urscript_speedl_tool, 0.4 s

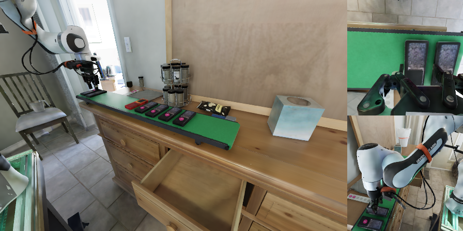R -541 248 880, -2 100 1, -86 -3 51, 63. Camera 335, -2 47 88, 100 4 0

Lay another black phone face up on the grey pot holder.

speedl(in_tool([0.000, 0.000, 0.022, 0.00, 0.01, 0.00]), a=5)
rq_move(61)
